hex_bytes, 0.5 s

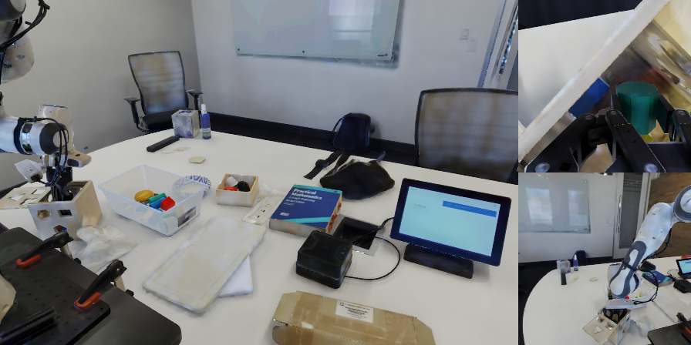R -651 573 870, -14 97 -18, -72 2 69, 38. Camera 642, -1 45 89, 100 3 0

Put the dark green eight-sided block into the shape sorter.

7FD7FB7FB8017F77FD6B8
